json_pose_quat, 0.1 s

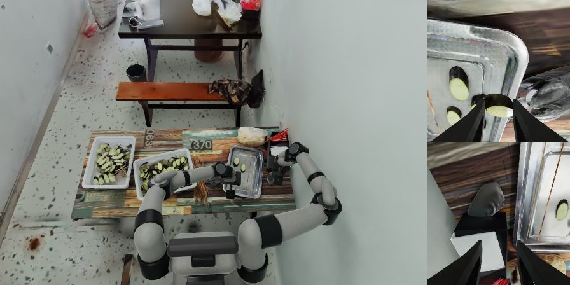R 406 -363 184, 8 -2 -100, 25 97 0, 35. L 399 -138 73, 19 -1 -98, 10 99 2, 27. Camera -85 -16 1310, 51 -3 -86, -5 -100 1
{"right": {"position": [0.406, -0.363, 0.184], "rotation": [0.043, 0.124, 0.991, -0.003], "gripper": 0.035}, "left": {"position": [0.399, -0.138, 0.073], "rotation": [0.095, 0.053, 0.994, 0.003], "gripper": 0.027}}

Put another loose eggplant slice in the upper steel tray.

{"right": {"position": [0.406, -0.364, 0.184]}, "left": {"position": [0.395, -0.154, 0.046], "rotation": [0.090, 0.057, 0.994, -0.006], "gripper": 0.020}}
